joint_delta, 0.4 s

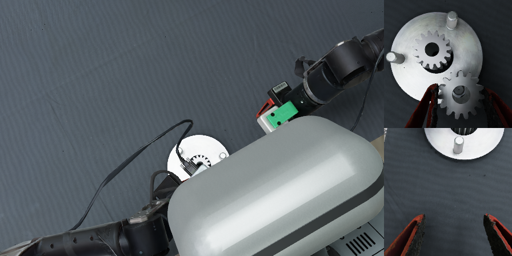R joints 5 118 -36 -31 -51 -12, 220 -159 70, -4 56 -82, 100 7 0, 55. L joints 3 146 -29 59 85 -34, 185 46 70, 12 -47 -88, -96 -26 1, 42. Camera 169 62 1031, 13 -8 -99, -51 -86 0

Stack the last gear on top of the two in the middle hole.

R500500500500500500501 L421525492444479472486
